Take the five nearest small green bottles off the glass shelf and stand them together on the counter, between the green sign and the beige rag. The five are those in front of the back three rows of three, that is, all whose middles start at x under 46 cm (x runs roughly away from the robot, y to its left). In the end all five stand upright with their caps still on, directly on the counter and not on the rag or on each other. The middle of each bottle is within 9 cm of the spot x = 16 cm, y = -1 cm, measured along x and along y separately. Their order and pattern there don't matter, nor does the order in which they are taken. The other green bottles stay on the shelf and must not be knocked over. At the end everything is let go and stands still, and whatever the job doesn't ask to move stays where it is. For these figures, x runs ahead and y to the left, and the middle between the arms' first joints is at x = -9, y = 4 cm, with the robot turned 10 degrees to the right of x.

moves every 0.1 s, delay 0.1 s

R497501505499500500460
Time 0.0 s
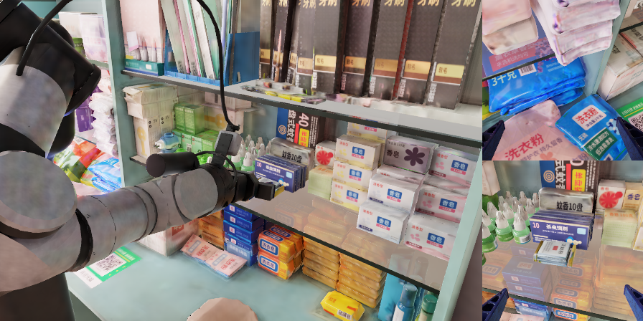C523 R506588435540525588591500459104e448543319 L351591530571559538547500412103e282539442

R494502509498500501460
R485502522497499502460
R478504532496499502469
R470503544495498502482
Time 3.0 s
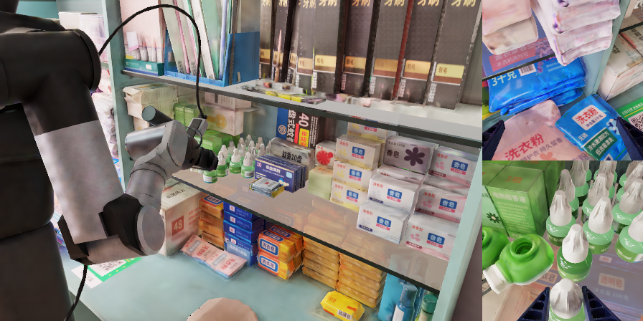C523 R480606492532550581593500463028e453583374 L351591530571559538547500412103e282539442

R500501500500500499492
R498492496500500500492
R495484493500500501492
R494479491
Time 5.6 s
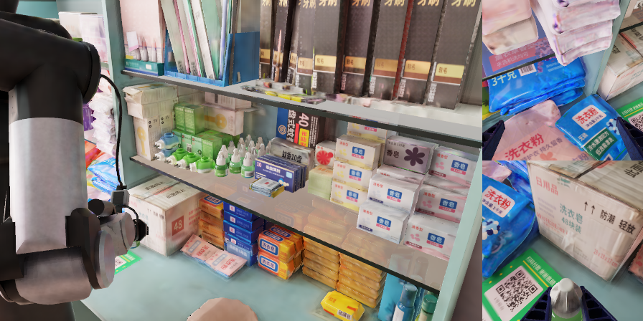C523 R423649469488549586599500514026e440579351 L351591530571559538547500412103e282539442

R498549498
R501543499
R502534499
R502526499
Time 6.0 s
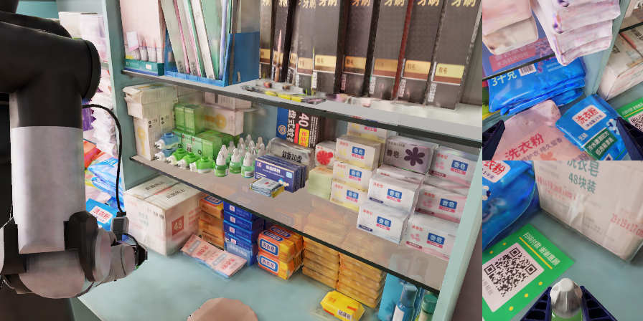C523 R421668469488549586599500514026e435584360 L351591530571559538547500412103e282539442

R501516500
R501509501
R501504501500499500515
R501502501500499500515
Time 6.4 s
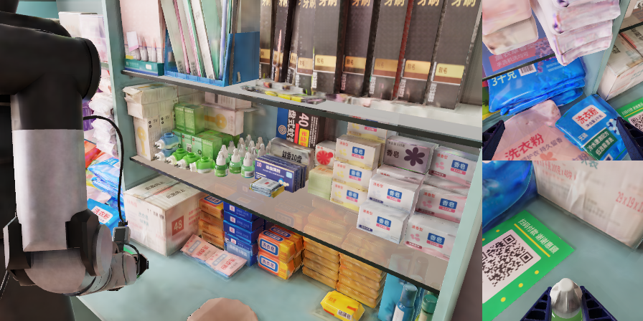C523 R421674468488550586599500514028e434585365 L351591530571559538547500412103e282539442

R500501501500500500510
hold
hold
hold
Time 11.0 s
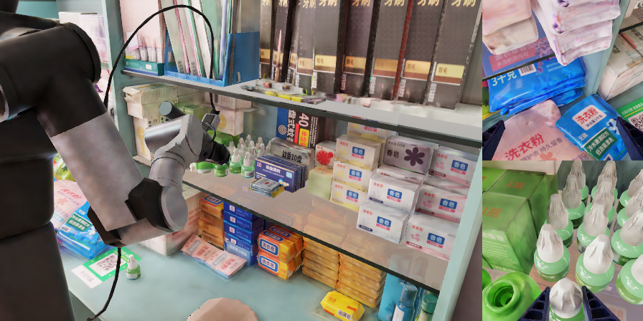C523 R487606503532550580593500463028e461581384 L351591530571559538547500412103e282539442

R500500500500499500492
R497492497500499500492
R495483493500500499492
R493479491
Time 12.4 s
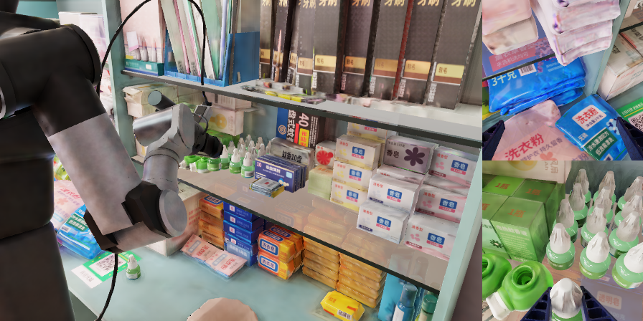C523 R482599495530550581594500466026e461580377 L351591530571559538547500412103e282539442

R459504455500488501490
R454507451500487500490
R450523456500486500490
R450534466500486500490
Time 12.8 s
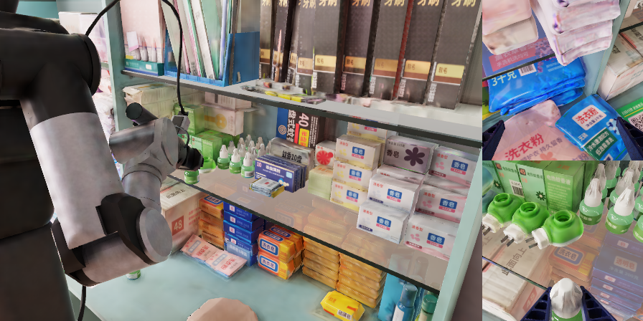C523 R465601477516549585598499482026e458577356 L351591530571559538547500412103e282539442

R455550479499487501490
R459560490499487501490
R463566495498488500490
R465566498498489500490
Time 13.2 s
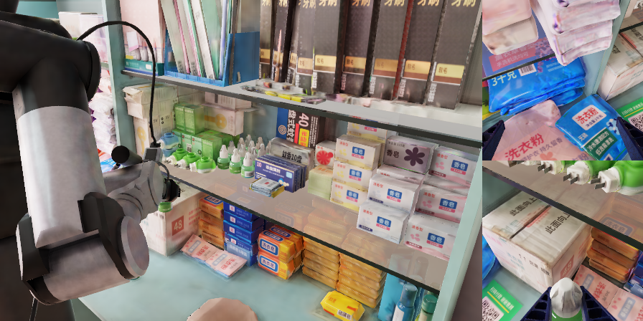C523 R447621470499549587600500501026e454573346 L351591530571559538547500412103e282539442

R471566501499491500490
R476568501499493500490
R486565499499495500490
R493560499
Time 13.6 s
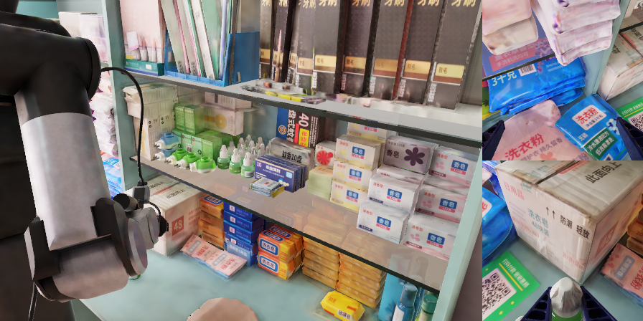C523 R436648471489549586599500513026e451578353 L351591530571559538547500412103e282539442

R499552499
R498545499
R500535499
R500528499
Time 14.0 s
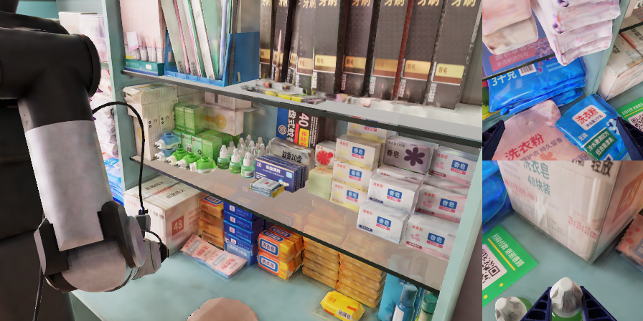C523 R435667471488550586599500514026e448583363 L351591530571559538547500412103e282539442

R501517500
R500510500
R499504501500499500515
R499502501500499500515
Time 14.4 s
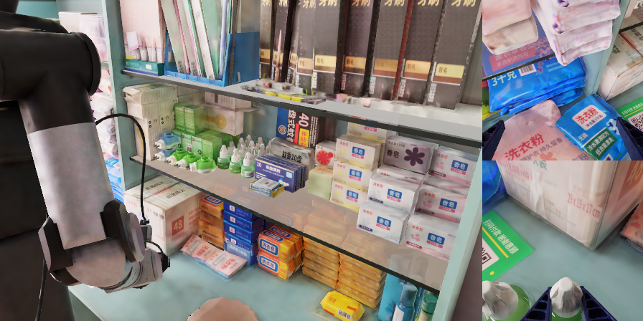C523 R435674470487550586599500514027e446584368 L351591530571559538547500412103e282539442

R500501501501500500510
hold
hold
hold
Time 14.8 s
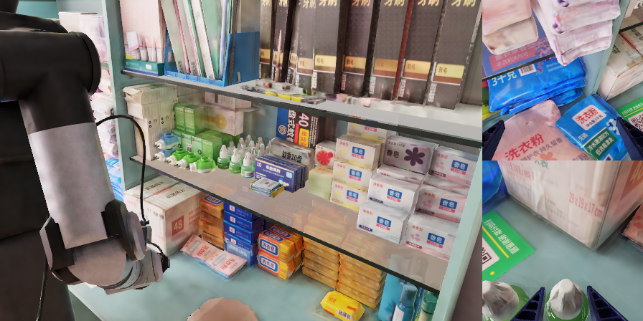C523 R435675471487550586599500515039e446584368 L351591530571559538547500412103e282539442

hold
R500493500
R500486499
R502469497
R502456496
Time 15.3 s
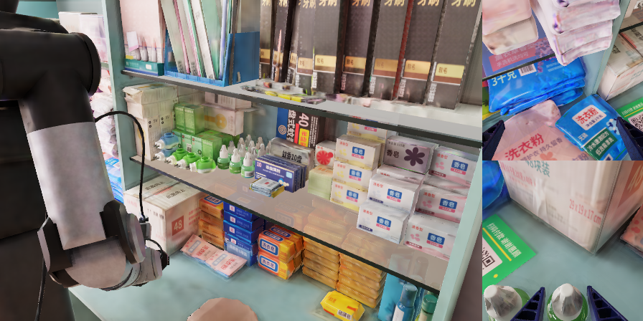C523 R435670470487550586599500515039e447583364 L351591530571559538547500412103e282539442

R508442498501504500500
R514434498501506501500
R524432500501509501500
R530434501501512500500
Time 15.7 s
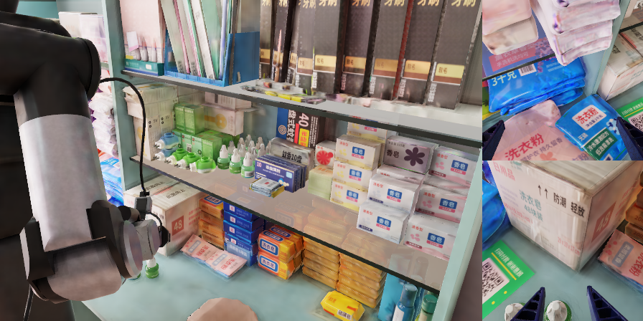C523 R440648468493551586600500508039e449577351 L351591530571559538547500412103e282539442

R531435501501513500496
R532437500501512500500
R534437501501512500500
R534437502501513500500
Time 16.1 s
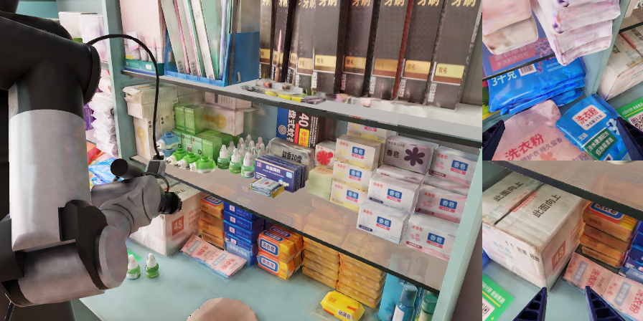C523 R453623468508551586600500490036e447575345 L351591530571559538547500412103e282539442

R537442512502514500500
R542446522502515499500
R546458534501516499500
R546468544502516500500
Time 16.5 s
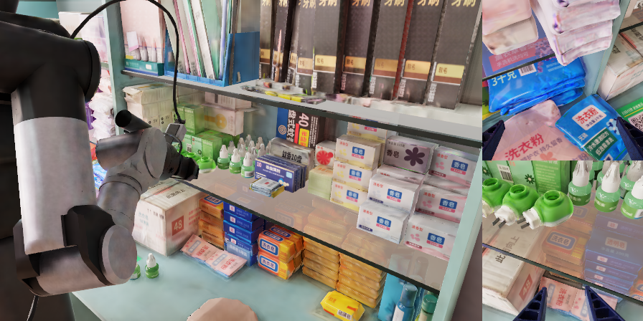C523 R470601474527551582595500469036e448579355 L351591530571559538547500412103e282539442

R542484547501514500500
R538494546500513500500
R529500538500510500500
R523500531500508500500e520492534
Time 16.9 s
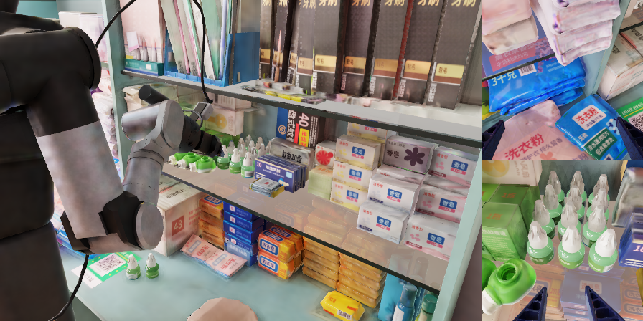C523 R487595492543550575587500451036e451584381 L351591530571559538547500412103e282539442

R516500520500505500500e524491520
R510499512499502499500
R504501505
R500500502
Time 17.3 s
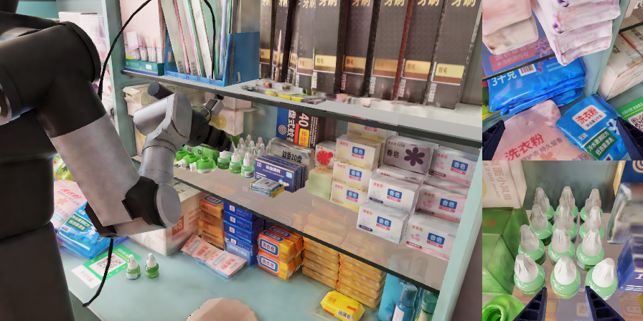C523 R493595499548550572584500445036e457582390 L351591530571559538547500412103e282539442

hold
hold
R502504504
R505508508
R509516514
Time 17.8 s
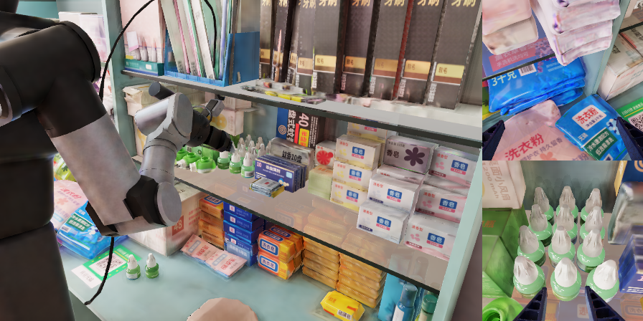C523 R493596500548550572583500445036e457582391 L351591530571559538547500412103e282539442

R512521518e515493507
R511520516e517492506
R509517513
R505511509
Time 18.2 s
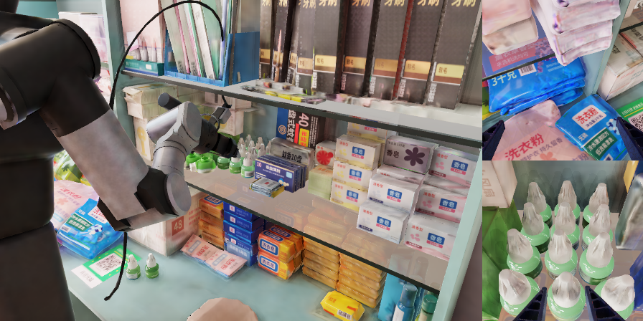C523 R498604507548550572583500445036e461579394 L351591530571559538547500412103e282539442

R503507504
R500502503501500500481e509496500
R500501502500500500481e510495500
R501501501499499499490
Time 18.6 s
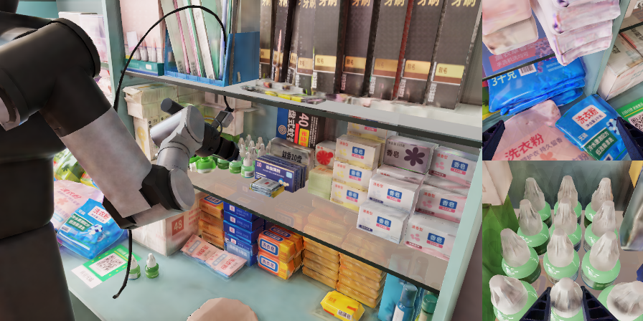C523 R499606508548550572583501444027e463578395 L351591530571559538547500412103e282539442

R500501501500499499492
R499497499500500499492
R498493497500500500492
R495485494
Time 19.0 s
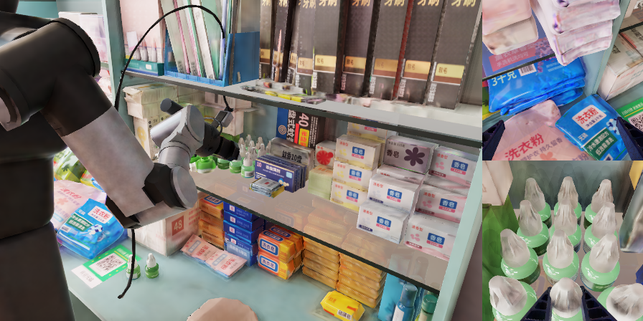C523 R498606508548550572583500445026e464578395 L351591530571559538547500412103e282539442

R494480490
R494483492
R495489494e506497496
R498496496e506497497
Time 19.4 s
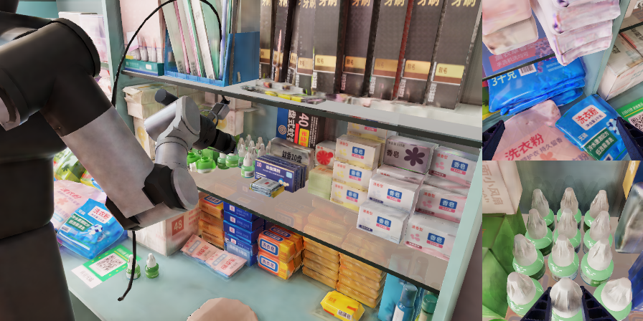C523 R496599505548550572583500445026e465578393 L351591530571559538547500412103e282539442

R498498499
hold
hold
hold
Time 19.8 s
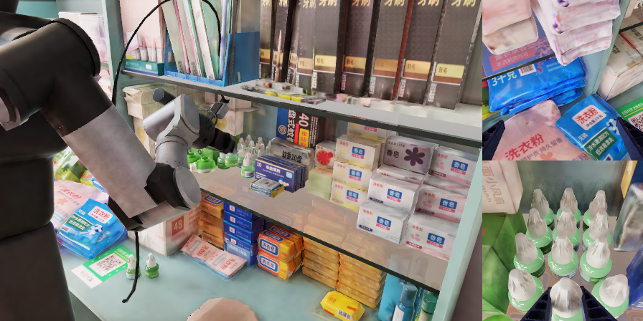C523 R496599505548550572583500445026e466577392 L351591530571559538547500412103e282539442

hold
R496499495500499500490
R492499489500497500490
R481501476500494500490
R472501465500492500490
R462501455500489500490
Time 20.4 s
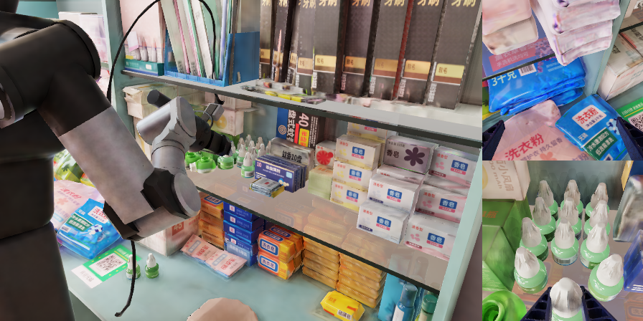C523 R491599497544550575586500449026e466578384 L351591530571559538547500412103e282539442

R458499449500487500490
R455505449500485500490
R455510453500485500490
R458526463499484501490
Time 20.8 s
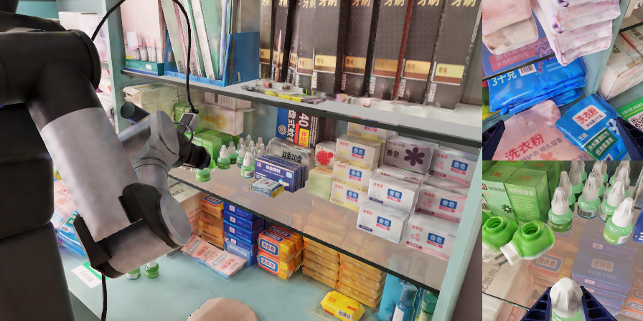C523 R474600478529549582594500467026e465574360 L351591530571559538547500412103e282539442

R461536474500483501490
R468553486499484500490e494490479
R472563496498484500490e498500498
R476568503498484500490
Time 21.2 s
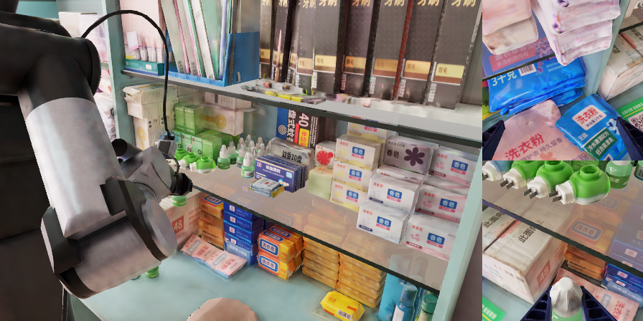C523 R458616469508549587600500491026e464568346 L351591530571559538547500412103e282539442

R479567508499485500490
R484567507499488500490
R488567504499491499490
R494563501499495499490
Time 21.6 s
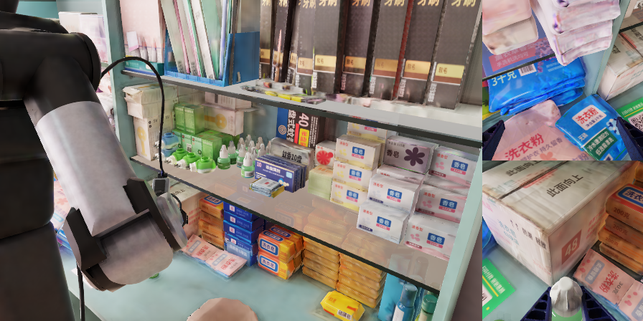C523 R450643472490549586599500511026e465572355 L351591530571559538547500412103e282539442

R497557500499497500490
R500549500
R501543499
R501533499
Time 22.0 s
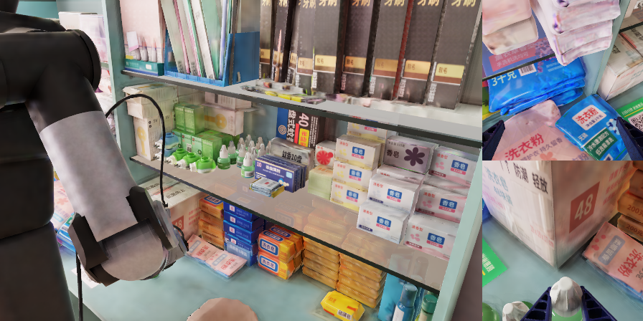C523 R448664473487550586599501515026e460579365 L351591530571559538547500412103e282539442

R503526499
R503516500
R502509500
R501504501501500499515
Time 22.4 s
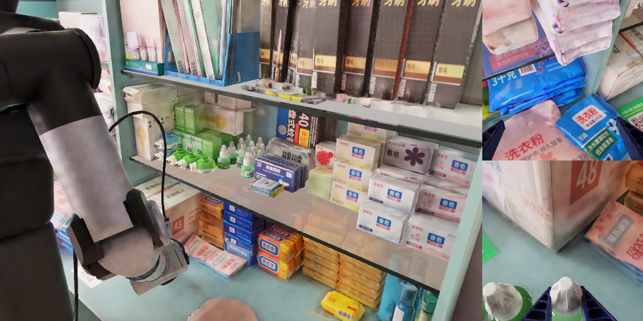C523 R448674472487550585599501515026e455582371 L351591530571559538547500412103e282539442

R500502502501500500515
R500501500500501500511
hold
hold
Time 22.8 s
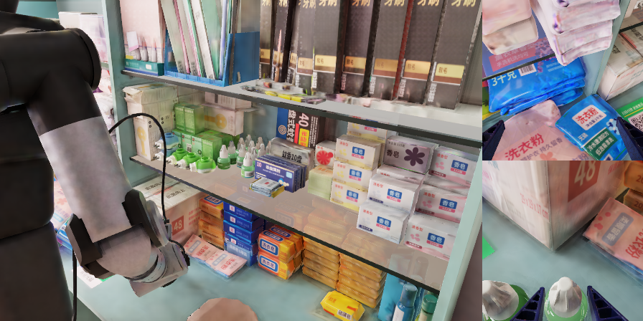C523 R449674472487550586599500515040e455583372 L351591530571559538547500412103e282539442

hold
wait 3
R500494500
R500487499
R501471497
